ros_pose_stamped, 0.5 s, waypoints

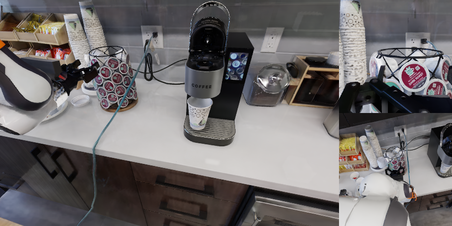R 582 -123 258, 98 -7 17, -7 -100 -1, 89. Camera 56 -606 483, 76 23 -60, 27 -96 -3
pose: {position: {x: 0.5822, y: -0.1230, z: 0.2576}, orientation: {x: 0.642, y: -0.025, z: 0.766, w: 0.022}}
gripper: {position: 0.0887}

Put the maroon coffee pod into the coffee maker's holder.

pose: {position: {x: 0.6036, y: -0.1246, z: 0.2498}, orientation: {x: 0.645, y: -0.021, z: 0.763, w: 0.030}}
gripper: {position: 0.0883}
